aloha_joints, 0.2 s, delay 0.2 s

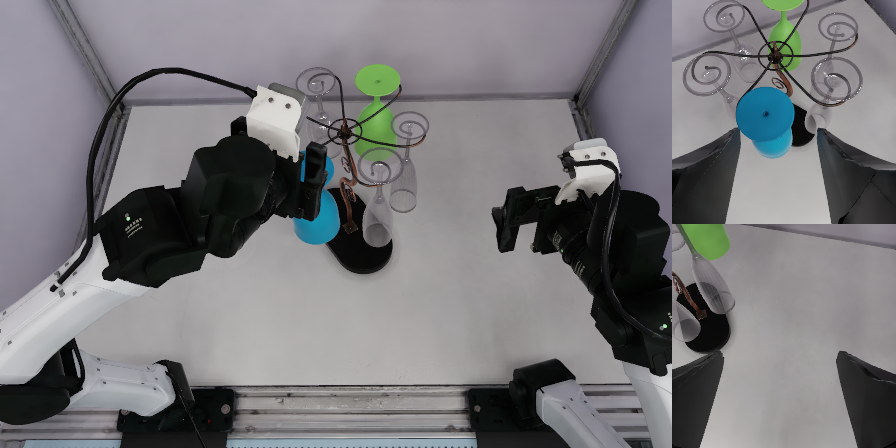R joints 14 37 64 -46 2 0, 214 -259 341, 93 19 -32, 20 -98 1, 90. L joints -64 72 97 -48 -36 -14, 223 64 424, 86 -40 -32, -42 -91 -1, 59. Camera -184 2 958, 51 2 -86, 0 -100 -3
[-1.110, 1.255, 1.687, -0.841, -0.629, -0.239, 0.66, 0.250, 0.652, 1.112, -0.800, 0.043, 0.005, 1.00]

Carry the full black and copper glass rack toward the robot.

[-1.124, 1.247, 1.688, -0.824, -0.680, -0.223, 0.66, 0.250, 0.652, 1.112, -0.800, 0.043, 0.005, 1.00]
